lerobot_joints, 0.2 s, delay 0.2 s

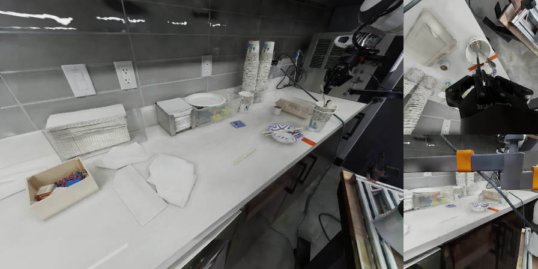R joints -33 -15 -27 -130 14 116 -94, 288 -378 204, 26 18 -95, -48 88 4, 14. Camera 388 502 402, 46 -71 -54, -84 -55 1
{"j1.pos": -32.5, "j2.pos": -14.7, "j3.pos": -27.1, "j4.pos": -130.3, "j5.pos": 13.8, "j6.pos": 116.4, "j7.pos": -93.6, "grip.pos": 16}

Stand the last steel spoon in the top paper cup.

{"j1.pos": -32.1, "j2.pos": -14.5, "j3.pos": -27.5, "j4.pos": -133.6, "j5.pos": 15.1, "j6.pos": 120.5, "j7.pos": -95.6, "grip.pos": 0}
